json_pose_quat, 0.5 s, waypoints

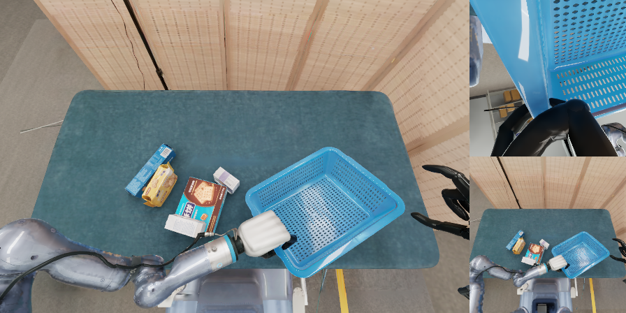R 360 -387 335, 44 66 -60, 71 16 69, 100, tips -26 71 136, -32 156 134, -34 78 85, -46 79 69, -62 78 62. L 244 -137 167, -53 -59 -61, 53 -79 30, 3, tips 15 99 103, 38 111 128, 37 79 83, 48 81 66, 63 82 57. Camera 263 -12 733, 38 1 -92, 3 -100 1
{"right": {"position": [0.360, -0.387, 0.335], "rotation": [0.013, 0.472, 0.761, 0.444], "gripper": 0.100, "thumb": [-0.026, 0.071, 0.136], "index": [-0.032, 0.156, 0.134], "middle": [-0.034, 0.078, 0.085], "ring": [-0.046, 0.079, 0.069], "little": [-0.062, 0.078, 0.062]}, "left": {"position": [0.244, -0.137, 0.167], "rotation": [0.253, 0.876, 0.198, -0.360], "gripper": 0.003, "thumb": [0.015, 0.099, 0.103], "index": [0.038, 0.111, 0.128], "middle": [0.037, 0.079, 0.083], "ring": [0.048, 0.081, 0.066], "little": [0.063, 0.082, 0.057]}}

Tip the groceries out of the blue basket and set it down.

{"right": {"position": [0.360, -0.387, 0.334]}, "left": {"position": [0.251, -0.163, 0.104], "rotation": [0.185, 0.951, 0.127, -0.212], "gripper": 0.000, "index": [0.038, 0.110, 0.128]}}
